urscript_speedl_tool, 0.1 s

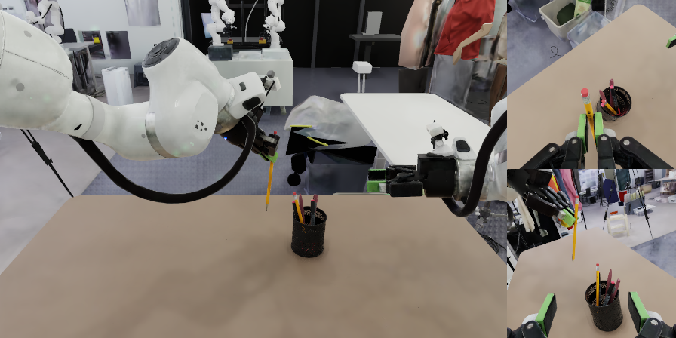R 247 376 673, -94 17 30, 33 19 93, 81. L 34 330 707, 51 72 47, 76 -13 -63, 6. Camera 593, 0 46 89, 100 1 0

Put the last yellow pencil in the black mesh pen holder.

speedl(in_tool([0.000, 0.000, 0.000, 0.00, 0.00, 0.00]), a=5) # right
rq_move(1) # right
speedl(in_tool([0.049, 0.052, 0.070, -0.02, 0.14, 0.02]), a=5) # left
rq_move(254) # left
